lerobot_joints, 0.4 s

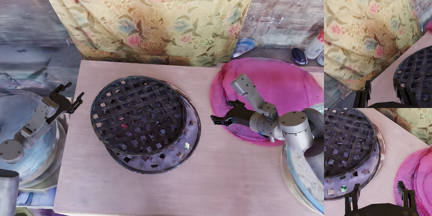R joints 82 71 -64 -113 93 64 2, 464 -173 235, 52 49 -71, 69 -73 0, 72. L joints 8 55 -24 -116 -36 24 -31, 505 311 255, 87 -46 -14, -48 -78 -39, 44. Camera 123 6 948, 43 2 -90, 5 -100 0
{"right_j1.pos": 82.5, "right_j2.pos": 70.8, "right_j3.pos": -64.2, "right_j4.pos": -113.2, "right_j5.pos": 93.4, "right_j6.pos": 63.7, "right_j7.pos": 2.1, "right_grip.pos": 100, "left_j1.pos": 7.7, "left_j2.pos": 55.4, "left_j3.pos": -24.3, "left_j4.pos": -115.9, "left_j5.pos": -35.9, "left_j6.pos": 24.1, "left_j7.pos": -31.4, "left_grip.pos": 61}

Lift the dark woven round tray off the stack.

{"right_j1.pos": 82.5, "right_j2.pos": 70.8, "right_j3.pos": -64.2, "right_j4.pos": -113.2, "right_j5.pos": 93.4, "right_j6.pos": 63.7, "right_j7.pos": 2.1, "right_grip.pos": 100, "left_j1.pos": 26.3, "left_j2.pos": 49.1, "left_j3.pos": -38.7, "left_j4.pos": -115.5, "left_j5.pos": -21.1, "left_j6.pos": -9.3, "left_j7.pos": -48.9, "left_grip.pos": 59}
